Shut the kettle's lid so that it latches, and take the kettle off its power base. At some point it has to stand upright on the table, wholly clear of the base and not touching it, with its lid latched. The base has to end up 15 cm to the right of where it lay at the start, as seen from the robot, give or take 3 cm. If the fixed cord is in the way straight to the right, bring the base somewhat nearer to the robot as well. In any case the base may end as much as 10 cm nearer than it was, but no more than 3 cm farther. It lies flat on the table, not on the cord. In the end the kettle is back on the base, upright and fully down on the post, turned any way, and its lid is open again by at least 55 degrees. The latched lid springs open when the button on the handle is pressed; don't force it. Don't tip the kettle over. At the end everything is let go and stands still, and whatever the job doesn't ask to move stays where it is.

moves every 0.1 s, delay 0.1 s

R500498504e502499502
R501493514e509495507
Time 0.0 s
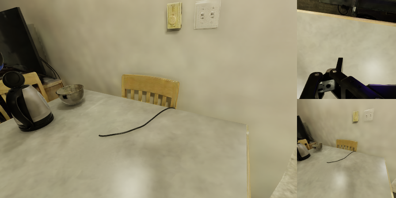C527 R419544300502600493407505537088e349445215

R502485530500499499500e518490515
R501479546e526485525
R496475559500498499500e530484534
R490474571500497499500e531484542
R480475581501497500500e530487549
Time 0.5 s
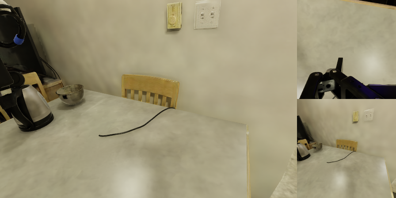C527 R418533325505600494406507534088e359440228

R469478588501497500500e527490557
R457481592501496500500e522495562
R443485592501495501500e515500565
R432490588501496502500e507505566
R426496580501496502500e499510564
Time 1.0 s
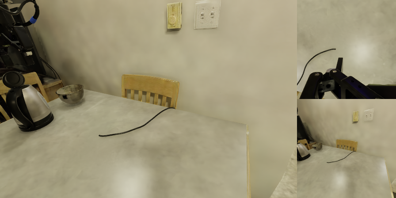C527 R396525369505600498404505526088e368438254

R420500569501495502500e493514558
R420503557501496503500e488516551
R427504544500497502500e485517543
R438505533500497502500e484516534
R455505522e489513524
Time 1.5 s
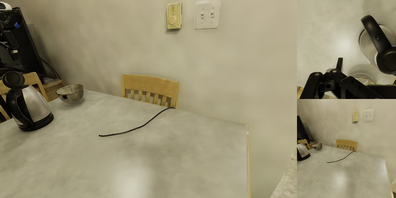C527 R355527400501600500402501518088e364444280

R474502512500499501500e494507513
R491500503e498503504
hold
R502500500
hold
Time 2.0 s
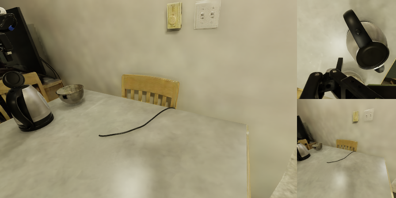C527 R346528405500600501401500517088e361448286

hold
R499511500500493500460
R497522500500486500460
R496531503500483500460
R496531504500482500460
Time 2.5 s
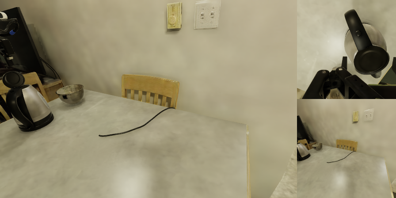C527 R344534405500600500400500503070e361448287

R494524512501482501460
R492519519501482501460
R490517524500482500460
R491516524500483500465
R495509515500491500475
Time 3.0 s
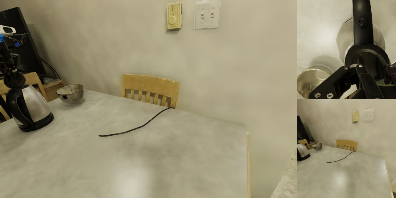C527 R340546412500600500405500468021e360454295

R498509510500497500485
R498511508500499500495
R496516510
R498510507
R499505504
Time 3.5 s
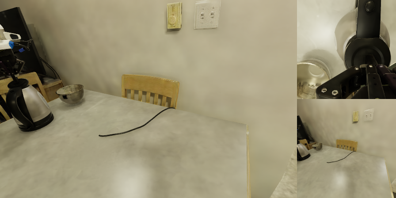C527 R339552417499600500407499463000e359459301

R499505502
R499509502
R499507502
R499506502
R500506501
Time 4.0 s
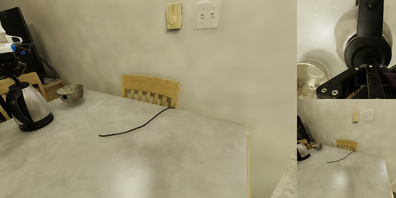C527 R338555418499600500407499463000e359460303

R500508502
R500508502
R500505501
R500504501
R500504501
